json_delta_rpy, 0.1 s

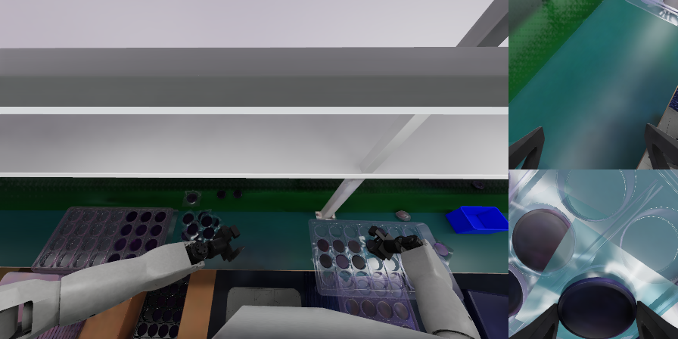R 365 -526 53, 20 20 -96, 70 -71 -1, 63. L 350 143 194, 41 -59 -70, -82 -58 0, 84. Base. Camera 164 59 1012, 56 2 -83, 2 -100 -1

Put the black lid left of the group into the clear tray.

{"right": {"position": {"x": 1.2, "y": -0.2, "z": 0.4}, "grip": 0.55}, "left": {"grip": 0.94}}
